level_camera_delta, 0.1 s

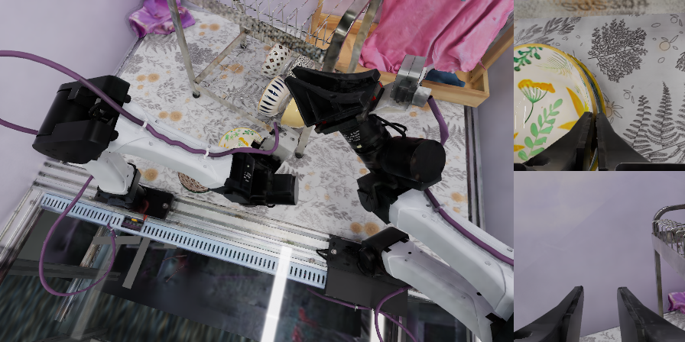R 64 318 298, -65 -58 49, 52 13 85, 24. L 12 625 324, 25 47 85, 84 32 -43, 4. Camera 705, 0 91 41, 100 0 0

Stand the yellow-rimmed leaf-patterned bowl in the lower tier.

R500500500500500500499 L503463500500500499496
